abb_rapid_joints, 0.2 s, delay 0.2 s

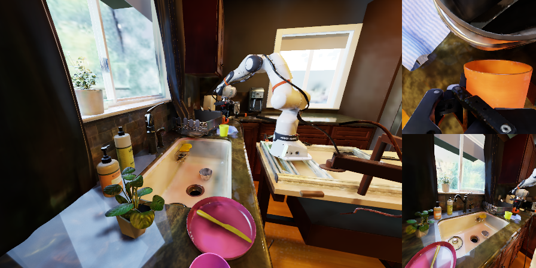R joints -49 34 -4 -96 17 118 64, 411 -476 57, 5 27 -96, 79 -60 -13, 73. Camera 309 934 377, 21 -93 -31, -97 -22 0
MoveAbsJ [-49.5,33.8,-4.4,-96.2,16.8,118.4,63.8], vmax, fine, tool0;
g_MoveTo 72.6;

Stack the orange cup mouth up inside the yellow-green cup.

MoveAbsJ [-51.6,26.6,-5.4,-88.3,13.3,102.3,64.8], vmax, fine, tool0;
g_MoveTo 32.6;
